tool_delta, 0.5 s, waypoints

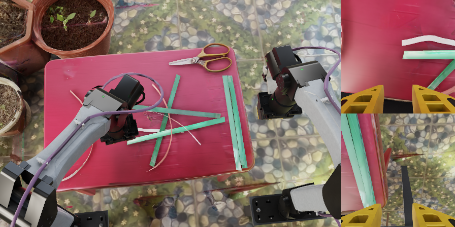R 276 893 278, 1 100 -2, 100 0 7, 26. L -139 918 220, -1 100 -2, 97 2 24, 24. Camera 1013, 0 95 30, 100 0 0

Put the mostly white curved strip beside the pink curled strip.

R497498488500503497501 L511589513498502462501
